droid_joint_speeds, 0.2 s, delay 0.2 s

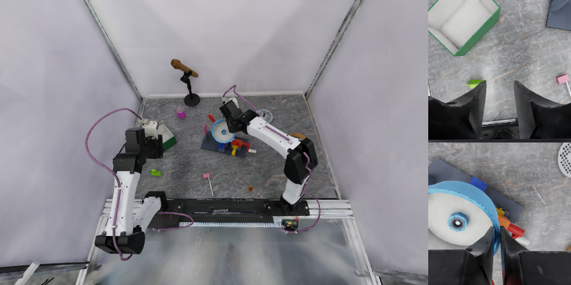R joints 41 103 91 -44 23 18, 365 -58 185, 65 6 -76, 24 -96 13, 8. L joints 0 46 58 -57 4 4, 216 293 237, 71 -7 -70, -11 -99 -1, 36. Camera -173 0 971, 50 5 -87, 1 -100 -5

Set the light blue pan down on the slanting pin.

[-0.01, 0.00, 0.00, 0.00, -0.01, -0.01, 1.00, 0.00, 0.00, 0.00, 0.00, 0.00, 0.00, 0.58]
